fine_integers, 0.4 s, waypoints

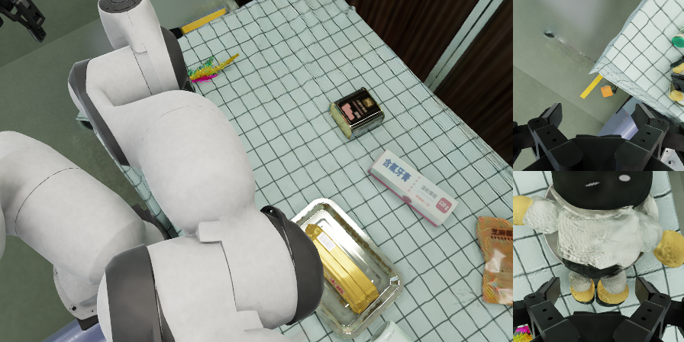R 215 491 39, 0 0 -100, -94 35 0, 85. L 43 662 239, 0 -1 -100, 61 -79 0, 85. Camera 136 -14 832, 20 31 -93, 84 -54 0
21538,49132,3895,-17938,25778,-31,8498,4307,66248,23854,29665,10186,-40,8496

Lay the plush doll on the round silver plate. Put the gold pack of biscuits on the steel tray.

21400,49059,12175,-17966,25817,-36,8500,4303,66250,23831,29659,10189,-49,8500
